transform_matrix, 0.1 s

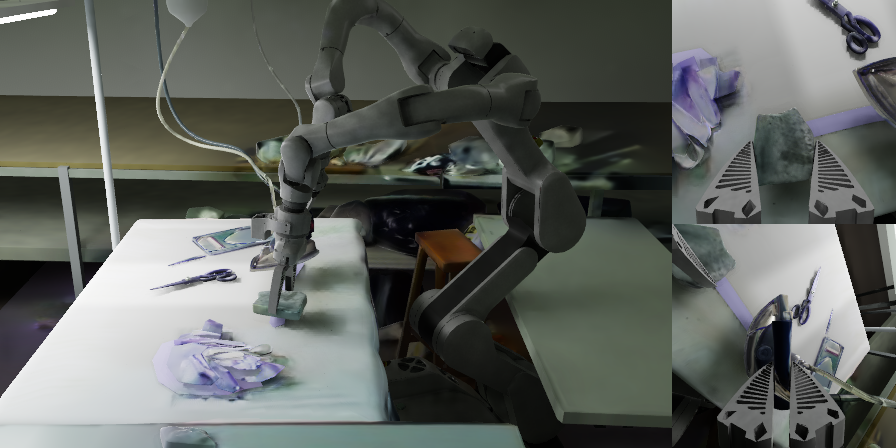R 461 -150 178, 22 -35 -91, 53 -74 41, 27. L 563 86 54, 12 -9 -99, -60 -80 0, 106. Camera 991 1617 826, -33 -88 -34, -94 35 0
right matrix: 0.818 0.529 0.224 0.461 0.574 -0.741 -0.349 -0.150 -0.018 0.415 -0.910 0.178; gripper: 0.027
left matrix: 0.793 -0.597 0.122 0.563 -0.590 -0.802 -0.088 0.086 0.150 -0.002 -0.989 0.054; gripper: 0.106

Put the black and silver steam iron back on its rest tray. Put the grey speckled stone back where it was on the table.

right matrix: 0.848 0.482 0.222 0.463 0.530 -0.771 -0.353 -0.182 0.001 0.417 -0.909 0.187; gripper: 0.000
left matrix: 0.803 -0.583 0.126 0.561 -0.577 -0.813 -0.086 0.103 0.153 -0.003 -0.988 0.073; gripper: 0.084
